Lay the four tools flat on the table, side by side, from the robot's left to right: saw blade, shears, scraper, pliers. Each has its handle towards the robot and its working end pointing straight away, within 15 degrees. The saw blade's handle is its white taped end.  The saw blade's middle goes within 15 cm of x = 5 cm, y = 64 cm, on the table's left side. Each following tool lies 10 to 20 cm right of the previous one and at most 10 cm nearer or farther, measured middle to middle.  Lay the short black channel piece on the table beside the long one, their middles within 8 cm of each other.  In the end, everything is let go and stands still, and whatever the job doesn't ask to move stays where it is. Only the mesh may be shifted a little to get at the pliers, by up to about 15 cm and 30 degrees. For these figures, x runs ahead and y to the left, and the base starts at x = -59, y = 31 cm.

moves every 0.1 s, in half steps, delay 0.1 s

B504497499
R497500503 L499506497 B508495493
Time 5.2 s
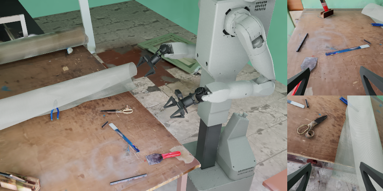C535 R497771722425561472441461571089e635764778 L536772608412536470466497594089e684762666 E500551

R497500503 L499506497 B513492490
R497500503 B516490489
R497498503 B517489488
R497498503 B517489488
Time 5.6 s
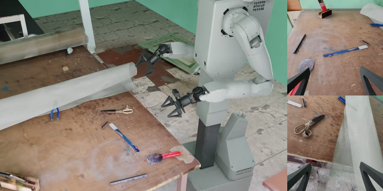C535 R495771724425561473443461572089e633764779 L532772610411536471468497595089e681762666 E500551

B517489487
B517489487
B517489487
B517489488
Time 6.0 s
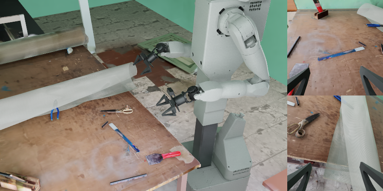C535 R491771729424561475445461573089e631764780 L524772614411536473470497595089e675762666 E500551

B518489488
B518489488
B518489487
B517489487
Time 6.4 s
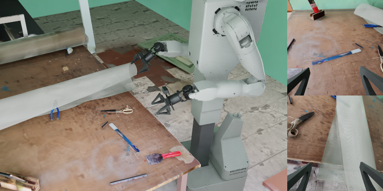C535 R486771733424561477446461575089e628764780 L517772618410536476473497596089e669762665 E500551

B517489487
B517489487
B517489488
B518489488
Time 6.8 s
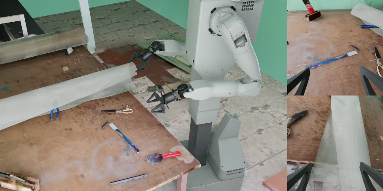C535 R483771738423561479449461576089e625764781 L510772622409536478476497597089e663762665 E500551

B518489488
B518489487
B517489487
B517489487
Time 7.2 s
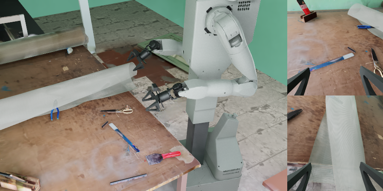C535 R478771743423561481451461578089e622764782 L503772626409536481478497598089e657762665 E500551

B517489488
B517489488
B518489488
B518489487
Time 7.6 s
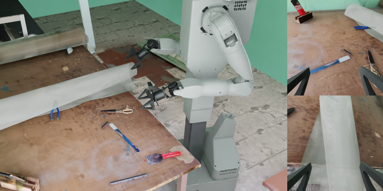C535 R475771748422561484453461579089e619764784 L496772630408536483481497598089e651762665 E500551

B518490487
B517490487
B517489488
B517489488
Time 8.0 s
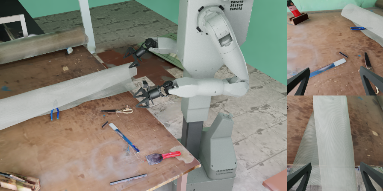C535 R471771753422561486455461580089e617764785 L489772635408536486484497599089e645762666 E500551

B517489488
B518489487
B518489487
B518489487
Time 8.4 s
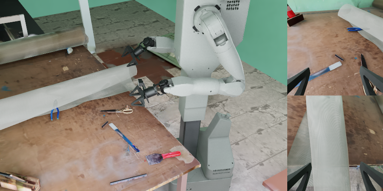C535 R468771758421561488457461581089e614764786 L483772640407536488486497599089e639762666 E500551

B518489488
B517489487
B517489487
B517490487
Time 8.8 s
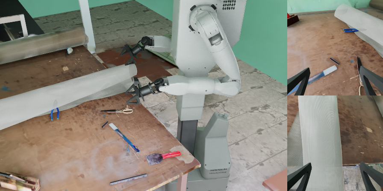C535 R465771763421561490459461582089e612764787 L477772644407536490488497599089e634762667 E500551

B517490487
B518490488
B518489488
B518489488
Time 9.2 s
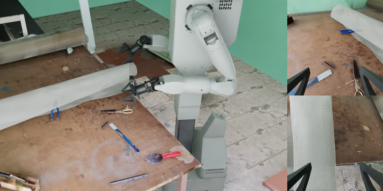C535 R461771769421561492462461583089e609764789 L470772649407536493492497600089e628762668 E500551

B518489488
B518489487
B517489487
B517489487
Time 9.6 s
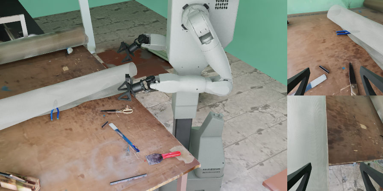C535 R458771774421561494464461584089e606764790 L463772655407536496494497600089e622762669 E500551

B513492491
B509495496
B505497498
hold
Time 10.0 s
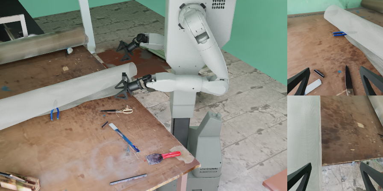C535 R456771779421561496465461585089e604764791 L459772659407536497496497600089e618762670 E500551

hold
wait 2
L504510488498502498495
L507518476496504496495
L514540445494508490482
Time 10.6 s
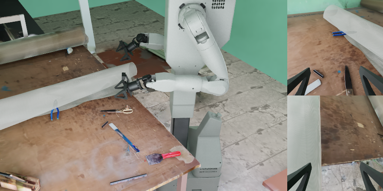C535 R456771779421561496465461585089e604764792 L459772658407536498497497600086e617762668 E500551

L523556423495510486485
L530572407495516476479
L529574411495524470487
L525564417493530464485
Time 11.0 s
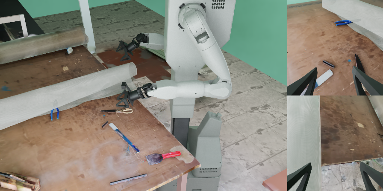C535 R456771779421561496465461585089e604764792 L463784644412547507507499600059e618760655 E500551

L523558419490536458493
L519548431488540453494e455452318
L517544435484544449500e438436301
L517540433478548443500e418418287
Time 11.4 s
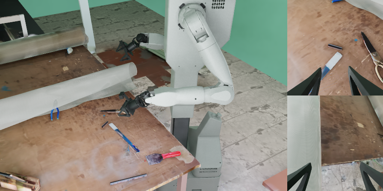C535 R456771779421561496465461585089e604764792 L467793634426565519524499597047e615756632 E500551

L519540433474554439500e399398274
L521540427466558435500e379378267
L523542419461562430500e357358264
L523540411455564428500e341344270
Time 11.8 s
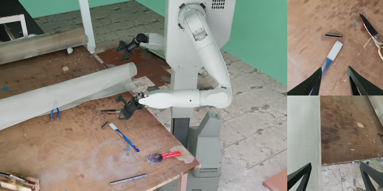C535 R456771779421561496465461585089e604764792 L469798631443578526541500591046e608749613 E500551

L526540401449566426500e326332279
L528540391445566428500e320328295
L529536379439564428500e315326315
L529532371437562432500e320334337
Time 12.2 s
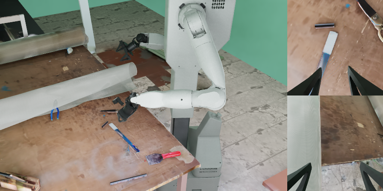C535 R456771779421561496465461585089e604764792 L470803631463589528559499581046e596740597 E500551

L527528363432558437500e329344361
L523518361436550446500e352364388
L519512365442542454500e375382411
L517504379451530464500e405404432
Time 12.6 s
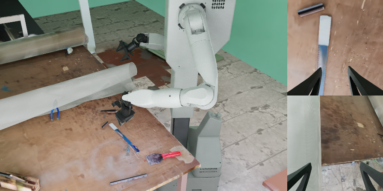C535 R456771779421561496465461585089e604764792 L472808627485597519575499567046e581729584 E500551

L512498396461520472500e430424449
L503490416473512483500e453444464
L492484444484506493500e475466479
L489486476494500500500
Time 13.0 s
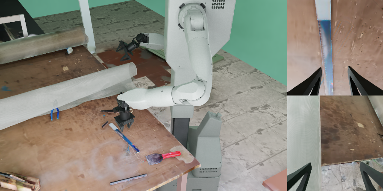C535 R456771779421561496465461585089e604764792 L476810616501600503582498558046e571720578 E500551

L494496498
L502504506
L504504506
hold
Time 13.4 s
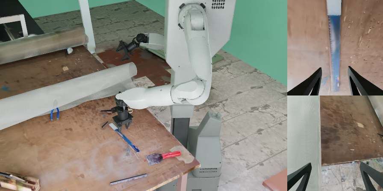C535 R456771779421561496465461585089e604764792 L474808612500600500582500558046e570718577 E500551

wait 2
L498516498
L498534498
L500548500
L500552504
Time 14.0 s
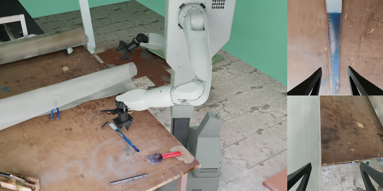C535 R456771779421561496465461585089e604764792 L474812612501600500581499559046e570720578 E500551

L496542504
L494532502500500502500
L494524500
L496520500
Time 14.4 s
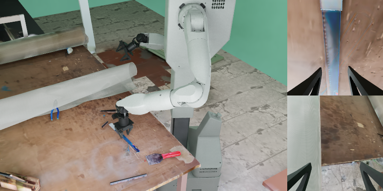C535 R456771779421561496465461585089e604764792 L475820612501600500581499559046e570725581 E500551

L496516500
L496512502
L496512502
L496512502
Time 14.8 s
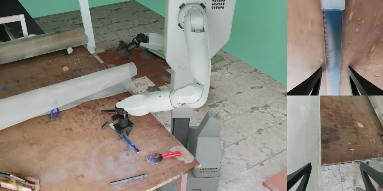C535 R456771779421561496465461585089e604764792 L474822612502600500581498559046e569726582 E500551

L496512502500502504463e508516510
L498512502500502504463e508514510
L506514508502502500477
L512512504500500496485
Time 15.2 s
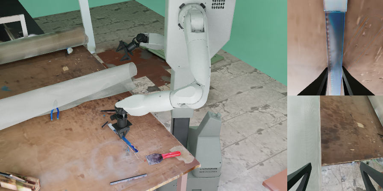C535 R456771779421561496465461585089e604764792 L472821611498600500581502559024e570728583 E500551

L512510504500500498486
L512510502500500498486
L512500502
L512488502
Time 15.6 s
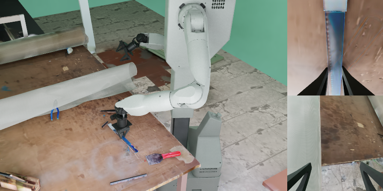C535 R456771779421561496465461585089e604764792 L471821611498600499581502559024e570727583 E500551

L512464502
L508442500
L496440494
L487448485
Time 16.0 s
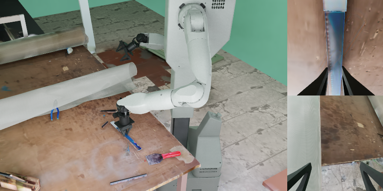C535 R456771779421561496465461585089e604764792 L476817613502600501581498558024e571724580 E500551

L488470490
L494484496
L494490496
L494488498
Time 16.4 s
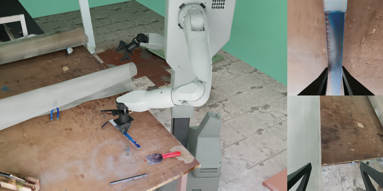C535 R456771779421561496465461585089e604764792 L475813612501600500581500558024e571722579 E500551

L492488498
L492490498
L494492498
L498496498
hold
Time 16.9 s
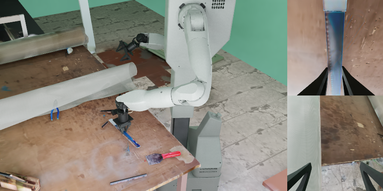C535 R456771779421561496465461585089e604764792 L474812612500600500581500559024e571721579 E500551

hold
hold
L502498494500508500490
L506496490500516500490
L511492480500532500490
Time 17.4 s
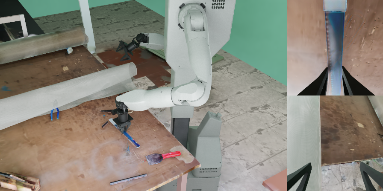C535 R456771779421561496465461585089e604764792 L474811611500600500582500557024e571720578 E500551

L515492473500542500490
L517488467500546500490
L513484464498546502490
L513486464498546502490
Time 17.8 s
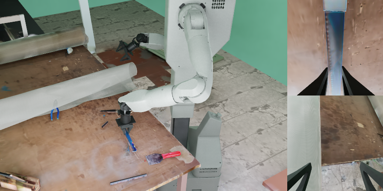C535 R456771779421561496465461585089e604764792 L478811607501600501595499531024e571713574 E500551

L515488469500546500490
L519492469500548498490
L519492469498548500490
L517490469498548500490
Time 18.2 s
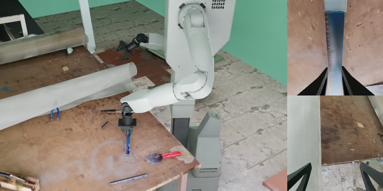C535 R456771779421561496465461585089e604764792 L481809601501600501600499497024e572704570 E500551

L519492469500548500490
L519496469500548500490
L521498467500548500490
L525502467500548498490
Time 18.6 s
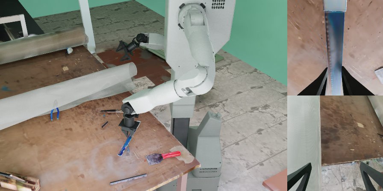C535 R456771779421561496465461585089e604764792 L484807596500600500593501463024e572696567 E500551

L525502467500548498490
L523504467500550500490
L525504465498550500490
L527508463498548498490
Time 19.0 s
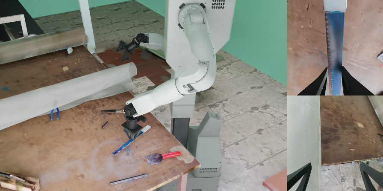C535 R456771779421561496465461585089e604764792 L488807591499600501574502433024e573690565 E500551

L525510465500548496490
L523514467500544498490
L523518471498540498490
L521532477498530496490
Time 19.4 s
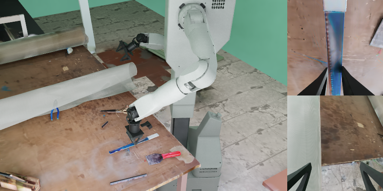C535 R456771779421561496465461585089e604764792 L491809585498600501547501412024e574687564 E500551

L517546485500520496490
L510548496502510498490
L512544506
L506532504
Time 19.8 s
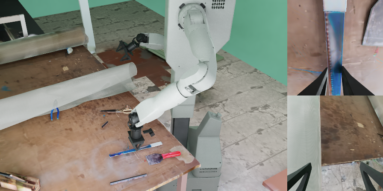C535 R456771779421561496465461585089e604764792 L493817581499600499535499406024e574691565 E500551

L502524502
L502516500
L504512500
L504506498500500500521
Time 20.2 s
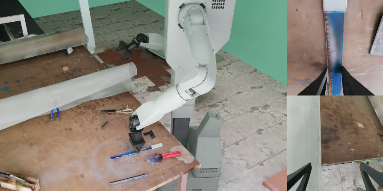C535 R456771779421561496465461585089e604764792 L494821582500600500535500406024e574695566 E500551

L502504498500500500521
L504504498500500498516
hold
hold
